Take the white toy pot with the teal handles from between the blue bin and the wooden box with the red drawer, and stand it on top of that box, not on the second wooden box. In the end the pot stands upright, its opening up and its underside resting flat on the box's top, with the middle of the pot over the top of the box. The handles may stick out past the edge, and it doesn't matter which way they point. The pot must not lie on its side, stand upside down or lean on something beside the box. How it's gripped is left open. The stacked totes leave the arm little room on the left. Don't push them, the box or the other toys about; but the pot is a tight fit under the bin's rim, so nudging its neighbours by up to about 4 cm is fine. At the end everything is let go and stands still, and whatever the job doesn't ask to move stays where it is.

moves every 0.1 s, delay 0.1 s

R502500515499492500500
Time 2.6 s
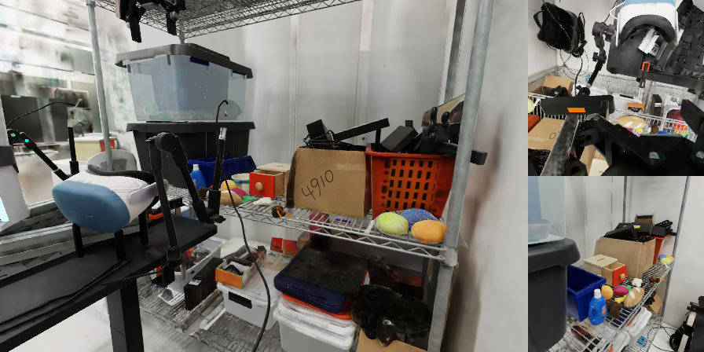C511 R442461399506600499405506531084e343397326

R503500530498485500500
R506500543497481499500
R510500551497481499500
R513500553496481499500
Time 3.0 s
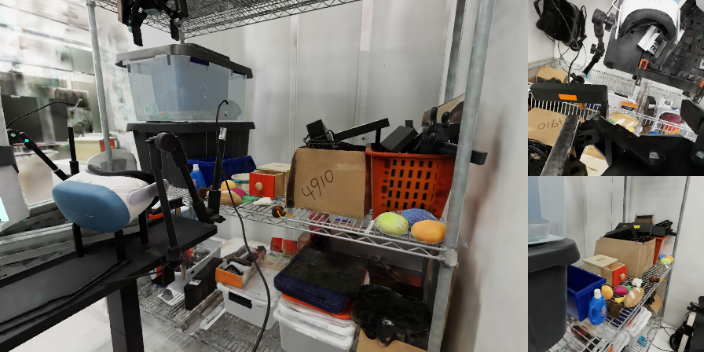C511 R441462408507600498402507517084e347395327

R512499539497487500500
R513501539498487500500
R513502542499486500500
R513502548499484500500
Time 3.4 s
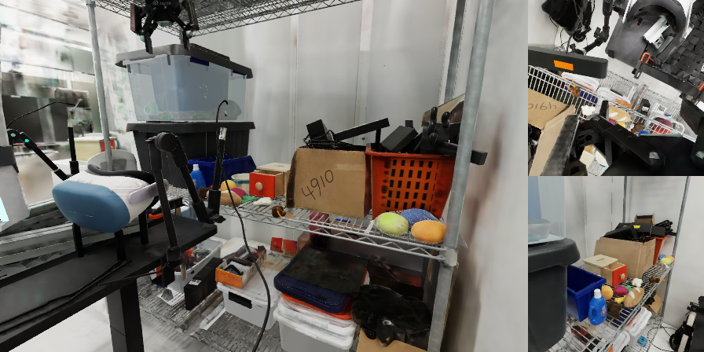C511 R443463419508600495400508502084e355390334

R510501539499488500500
R511504541499488500500
R512506544499486500500
R512507549499484501500
